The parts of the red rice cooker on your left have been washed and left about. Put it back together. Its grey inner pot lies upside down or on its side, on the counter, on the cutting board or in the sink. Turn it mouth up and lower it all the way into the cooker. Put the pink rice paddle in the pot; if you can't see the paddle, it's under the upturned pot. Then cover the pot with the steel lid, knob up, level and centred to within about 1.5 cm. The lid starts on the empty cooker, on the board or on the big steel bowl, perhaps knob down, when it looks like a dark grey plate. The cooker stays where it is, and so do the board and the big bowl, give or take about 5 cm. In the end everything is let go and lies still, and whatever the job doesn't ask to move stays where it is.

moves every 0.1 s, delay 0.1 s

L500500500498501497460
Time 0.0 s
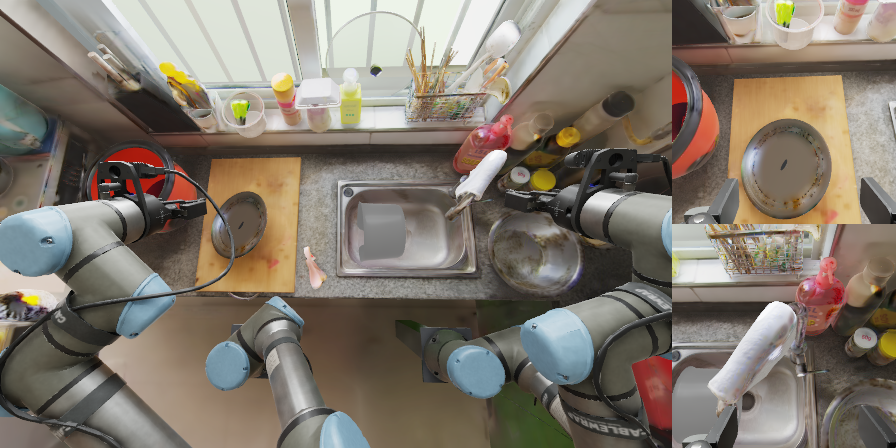C576 R594645302499587550600501499087 L411649301502588547600499497087

L501500500496502494460
L500499500496502494460
L500500500498501497465
L499500500500500500480
L500500500501500500490
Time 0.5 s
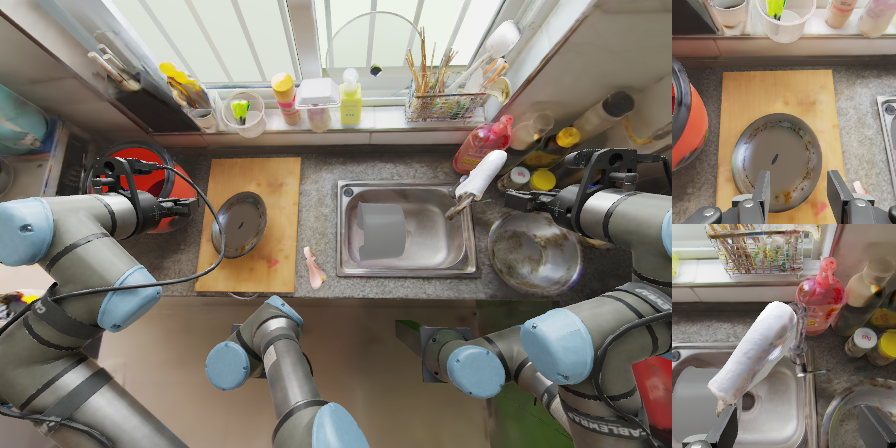C576 R594645302499587550600501499087 L411649301508590543600493495040

hold
hold
hold
hold
L502503504499501499500
L509513516499503495500
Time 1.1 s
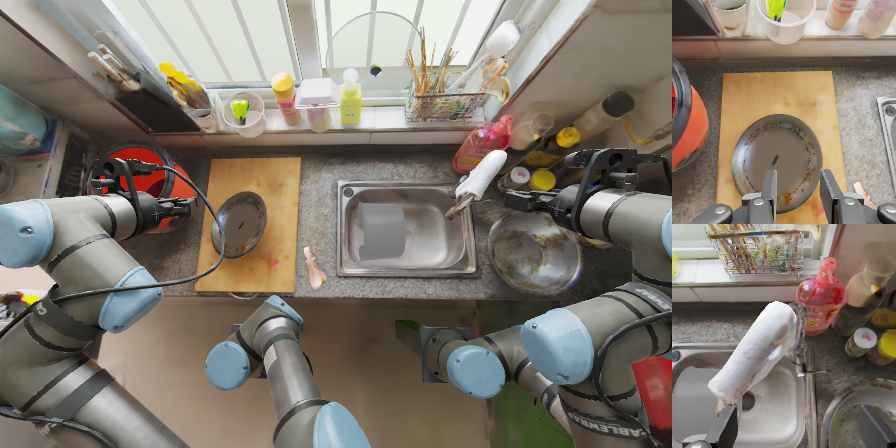C576 R594645302499587550600501499087 L411649301509589544600493495035

L521527531498507488500
L536543545496510482500
L552558552493513477500
L569571553490514474500
L586581547488514471500
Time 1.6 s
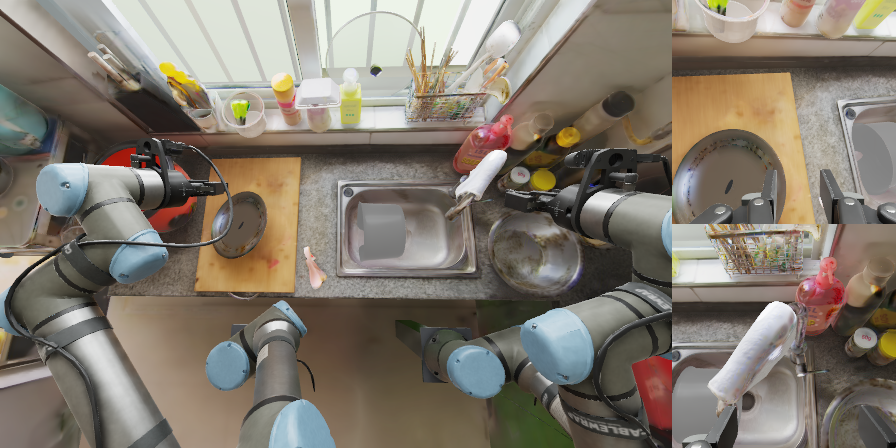C576 R594645302499587550600501499087 L426667318535587535593469483035

L601587535485513471500
L611591519482513471500
L615591502479512473500
L613587486477510476500
L606581472477509480500
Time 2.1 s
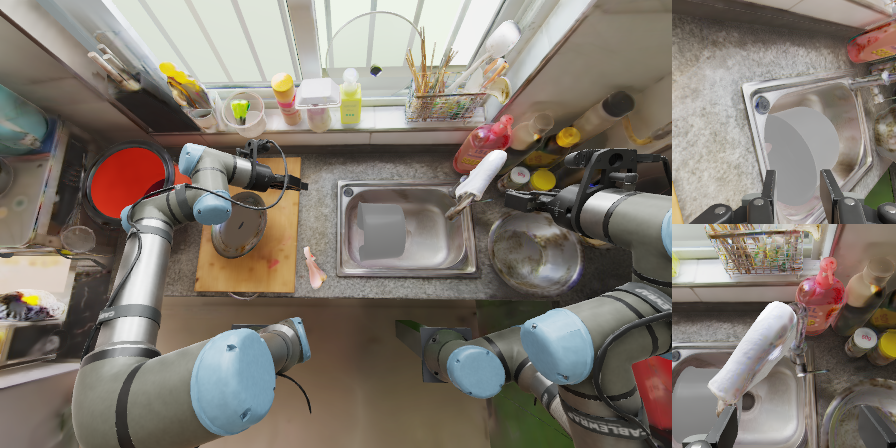C576 R594645302499587550600501499087 L473706329575566503565427481035

L592571463479507484500
L575559460482506487500
L555543465486504491500
L533526477491503495500
L514511490496501498500
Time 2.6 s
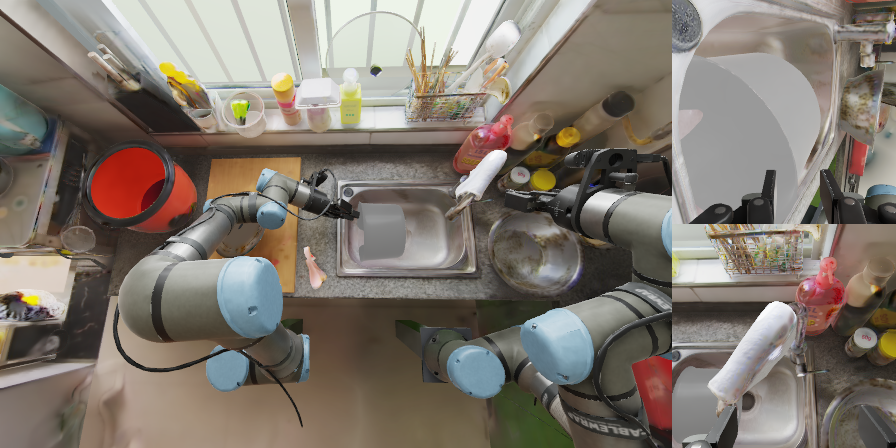C576 R594645302499587550600501499087 L509734314586545478546411499035

L503503498
hold
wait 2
L510505498
L530513492
L539516488500501499500
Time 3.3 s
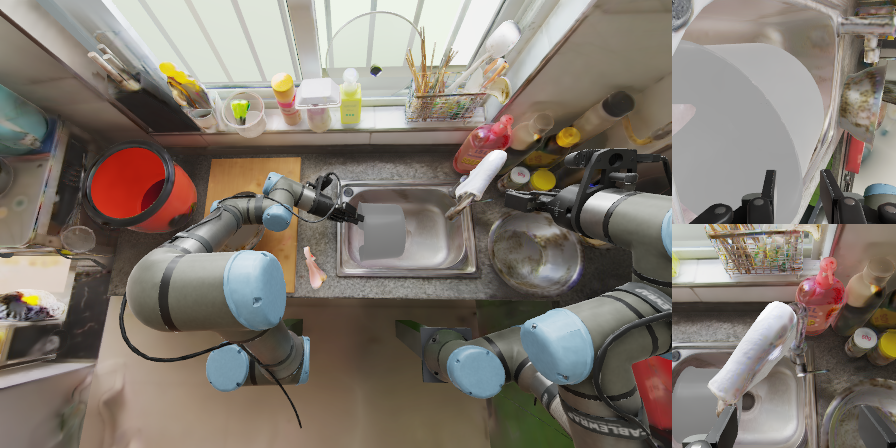C576 R594645302499587550600501499087 L514737312587544477545411501035

L526510491
L508503497
hold
hold
hold
L500500500500500500464
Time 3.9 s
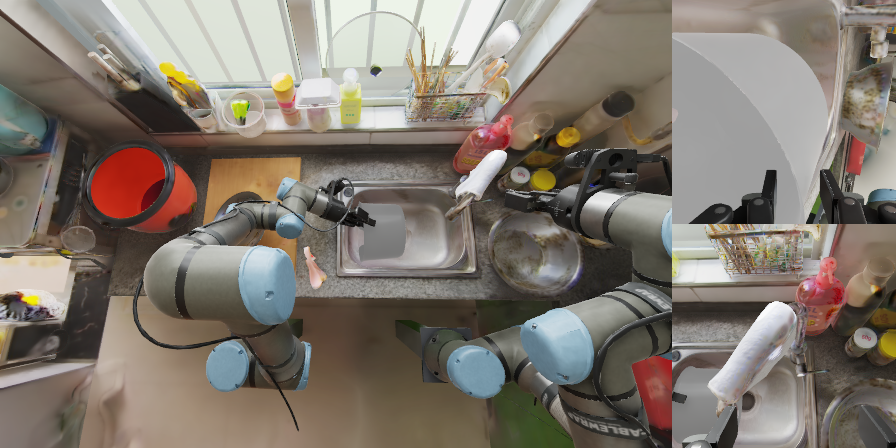C576 R594645302499587550600501499087 L522740309587543476545410501035

L500500500500500500464
L500500500500500500466
L500500500500500500481
L500501499500500500487
L500501499500500500487
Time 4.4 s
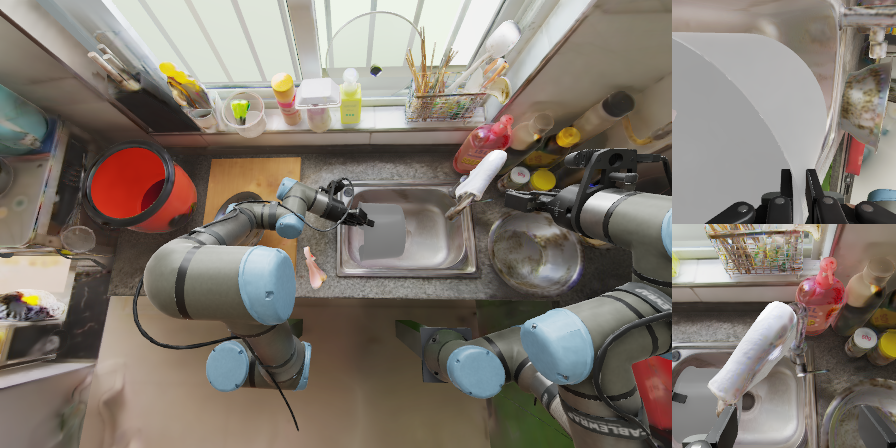C576 R594645302499587550600501499087 L522740309587543476544410501013

L500501499500500500486
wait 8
L506497500
L513492500
L518490500
L516490501500500500488
L515492501500500500490
L511493501500500500490
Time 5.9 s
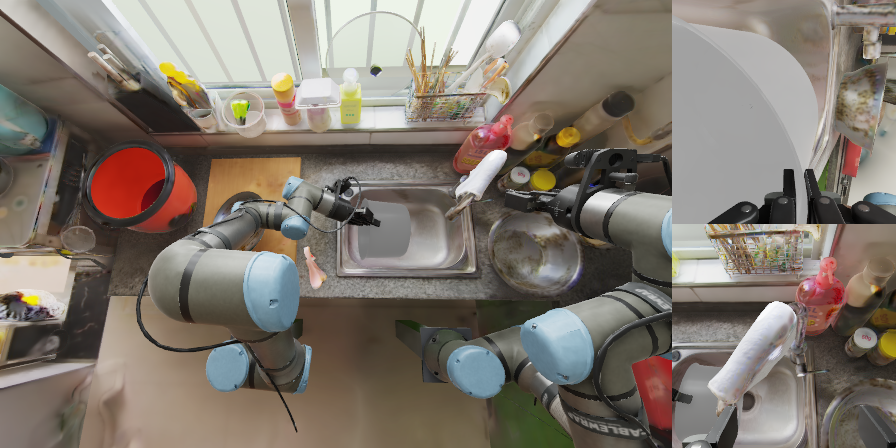C576 R594645302499587550600501499087 L528737309587543476544410501009

L515489501501500500491
L518484502
L519472501
L514465501500500500494
L505451501500500500494
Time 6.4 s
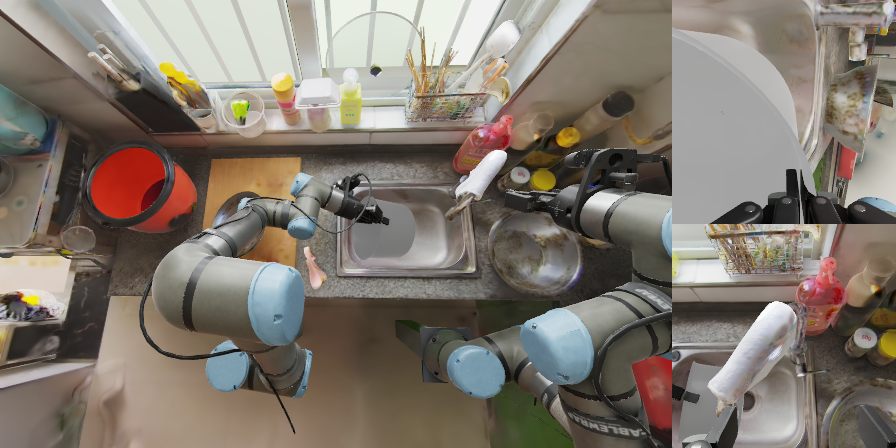C576 R594645302499587550600501499087 L534730309587543476545410501005

L499444501500500500494
L495437501
L494437501
L490438502503502501494
L486439502504505503494
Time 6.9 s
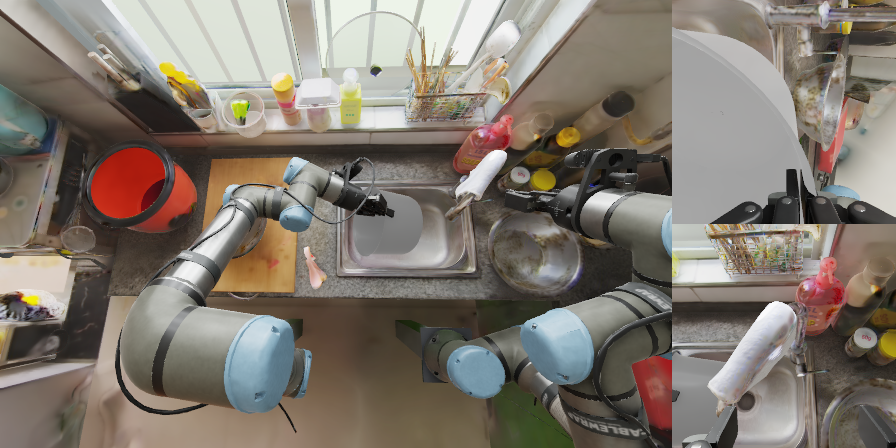C576 R594645302499587550600501499087 L534705309587543476545411502005

L478444503507509506494
L472448504508512508494
L467457504510514509494
L467462504510515510494
L466465504511516510494
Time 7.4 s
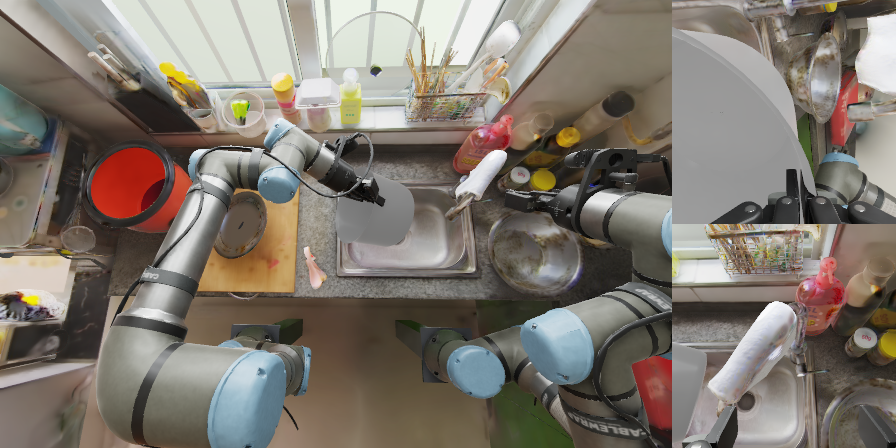C576 R594645302499587550600501499087 L522682310577555467553417484005

L466465505511516510494
L478478503507510506494
L491491502503504503494
hold
hold
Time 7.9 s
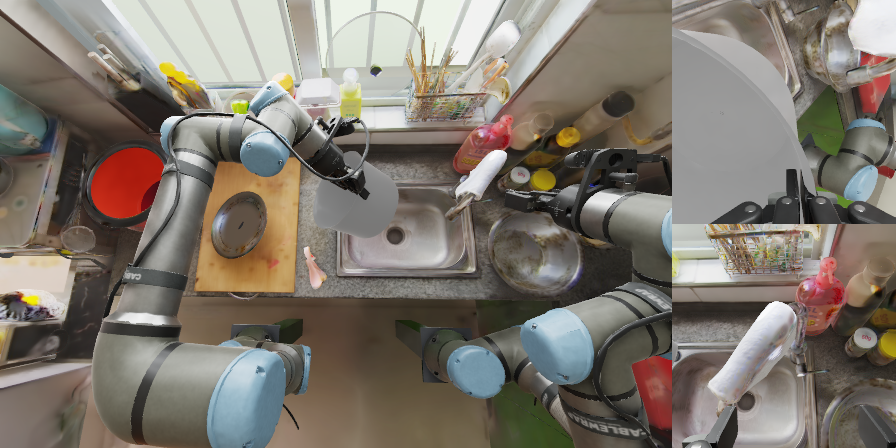C576 R594645302499587550600501499087 L512672311564567462558425466005

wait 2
L492499504502500500494
L469498513508501503494
L433495525515503507494
L398491532521505512494
L369485532524506516494
L351480523525506520494
L400485511516504514494
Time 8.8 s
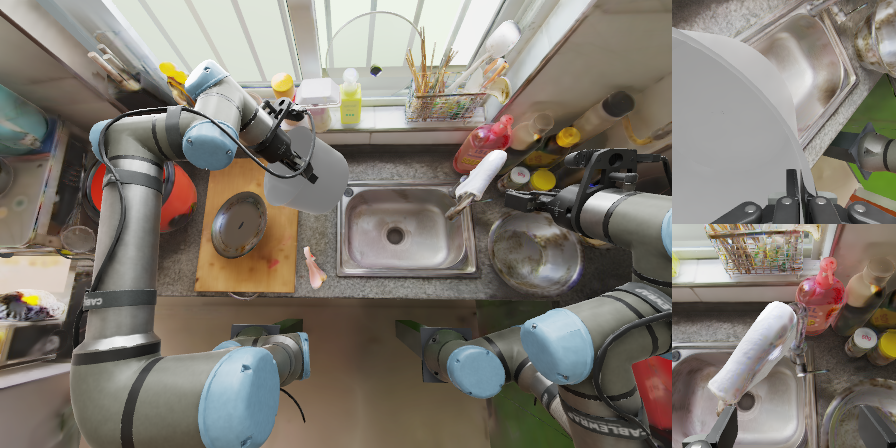C576 R594645302499587550600501499087 L473668322550584479565448445005

L397483501513504516494
L385478491511505520494
L399479492509504517494
L410477483506503517493
L416477476504503516494
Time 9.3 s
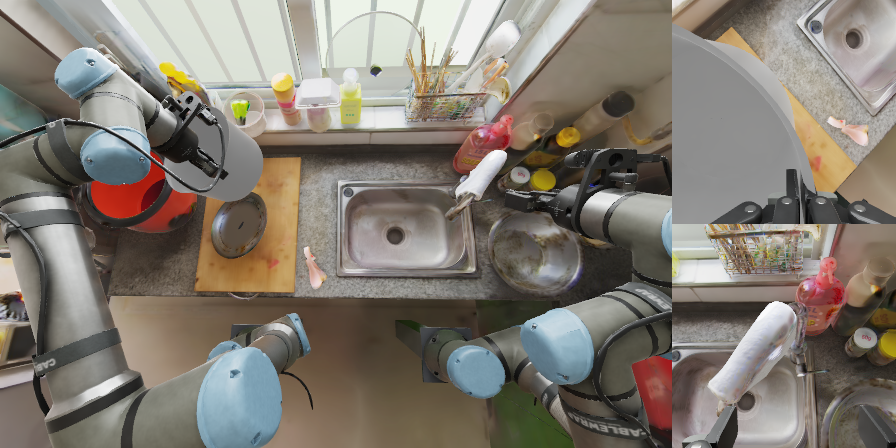C576 R594645302499587550600501499087 L424660322524597494571478433005

L401472468504503520494
L440481478501502513493
L474490489500500506494
L494497497500500501494
L499499499501500500494
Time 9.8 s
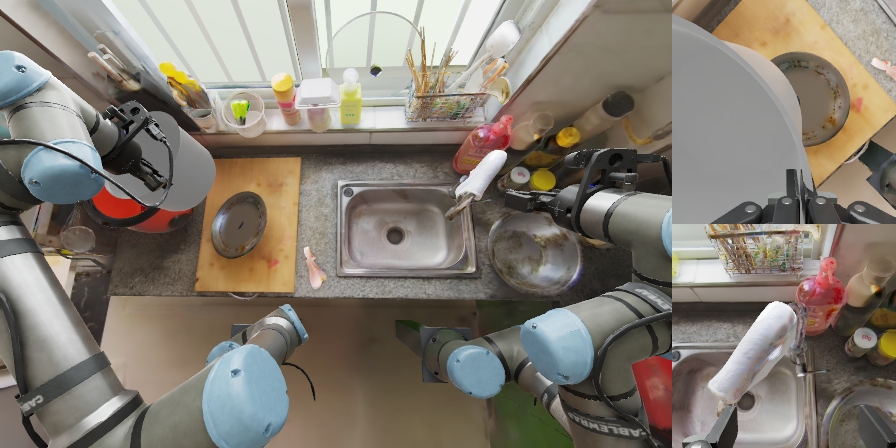C576 R594645302499587550600501499087 L396652312505600496571494430005

hold
hold
hold
hold
L471505505499502504494
L408516511496505514494
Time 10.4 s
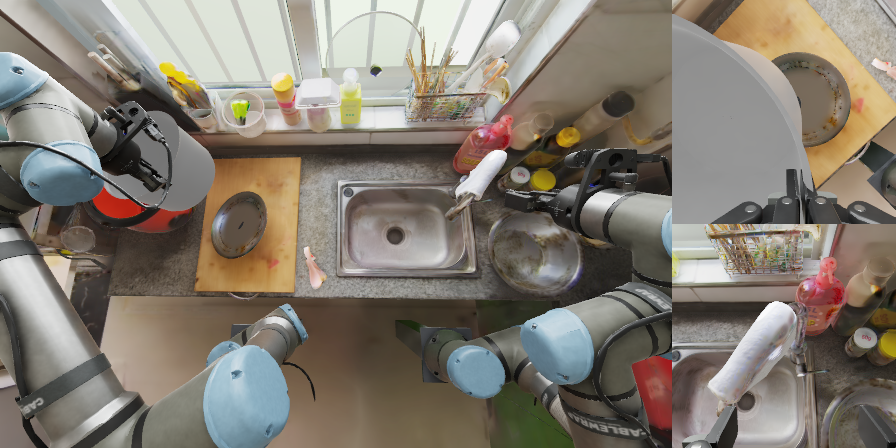C576 R594645302499587550600501499087 L396652312504600497571495430005

L350525510493507523494
L388518504494505517494
L425511498495503511494
L473504499498502504495
L478503499498501503495
